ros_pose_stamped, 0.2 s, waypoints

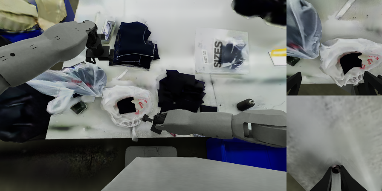R 298 -20 13, 0 1 -100, 91 -42 -1, 12. L 595 283 313, 1 -1 -100, -1 -100 1, 90. Base. Head 0 69. Camera 159 62 955, 36 1 -93, 0 -100 -1
right_pose: {position: {x: 0.2980, y: -0.0198, z: 0.0125}, orientation: {x: -0.844, y: -0.536, z: -0.001, w: 0.004}}
right_gripper: {position: 0.0123}
left_pose: {position: {x: 0.5949, y: 0.2834, z: 0.3129}, orientation: {x: 1.000, y: -0.004, z: 0.006, w: 0.003}}
left_gripper: {position: 0.0896}
base: {forward: 0.0000, left: 0.0000, turn_left: 0.000}
head: {pan: 0.000, tilt: 1.205}

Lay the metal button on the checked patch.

right_pose: {position: {x: 0.2998, y: -0.0218, z: 0.0153}, orientation: {x: -0.844, y: -0.536, z: -0.003, w: 0.001}}
right_gripper: {position: 0.0085}
left_pose: {position: {x: 0.5949, y: 0.2827, z: 0.3131}, orientation: {x: 1.000, y: -0.003, z: 0.009, w: 0.005}}
left_gripper: {position: 0.0894}
base: {forward: 0.0000, left: -0.0004, turn_left: 0.000}
